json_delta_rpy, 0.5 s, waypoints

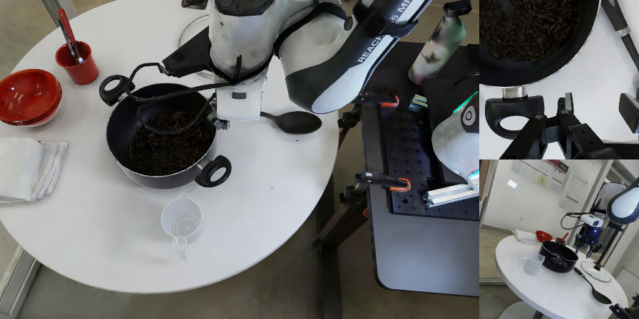R 469 -24 170, 6 -15 -99, -66 -75 7, 51. Camera 431 378 775, 3 -45 -89, -100 -7 0

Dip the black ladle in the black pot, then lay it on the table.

{"arm": {"position": {"x": -22.6, "y": -115.9, "z": -72.9}, "rotation": {"roll": 8.4, "pitch": 3.4, "yaw": 28.6}, "grip": 0.59}}
